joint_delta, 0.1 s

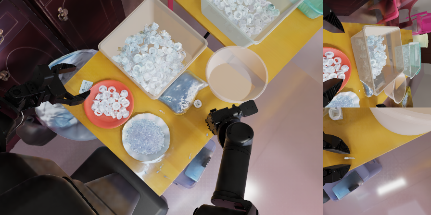R joints -44 -6 46 -38 -105 39 -61, 464 -103 20, 0 -1 -100, -43 -90 0, 24. L joints 55 8 27 -135 9 22 -30, 256 338 194, 78 -21 -59, -27 -96 -1, 94. Camera 238 -30 1071, 13 12 -98, 67 -74 0

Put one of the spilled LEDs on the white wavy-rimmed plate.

R497505505513505499511499
